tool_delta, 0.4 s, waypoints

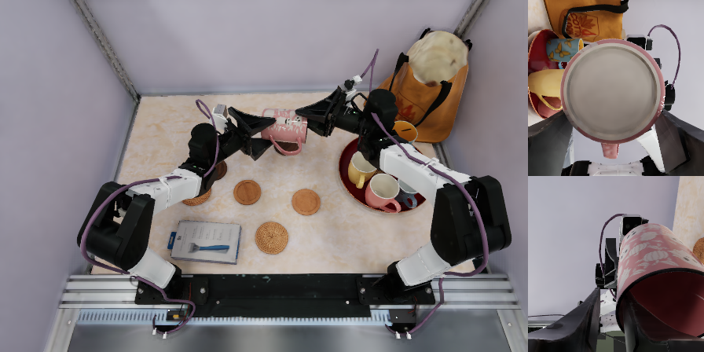R 72 557 489, -88 1 48, 1 100 -1, 23. L -7 610 480, 77 2 64, 1 -100 2, 81. Camera 855, -3 87 49, 100 4 0

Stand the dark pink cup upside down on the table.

R533502445495504497507 L540490478515501513460
